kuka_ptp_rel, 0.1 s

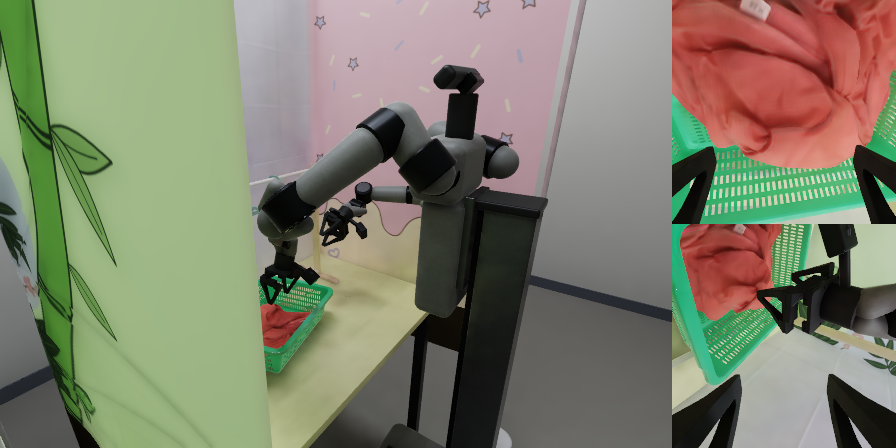R joints -13 43 -20 -106 -82 -65 4, 407 -47 249, 6 89 -45, -20 45 87, 53. L joints -45 44 -66 -97 -56 -26 -70, 412 163 136, 9 19 -98, -25 96 16, 89. Camera -285 817 703, 56 -75 -34, -80 -60 0

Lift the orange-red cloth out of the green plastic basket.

R: PTP_REL {A1 1.96, A2 0.09, A3 -1.16, A4 -2.81, A5 -3.50, A6 4.25, A7 -5.15}
R: GRIP(55.3)
L: GRIP(89.8)
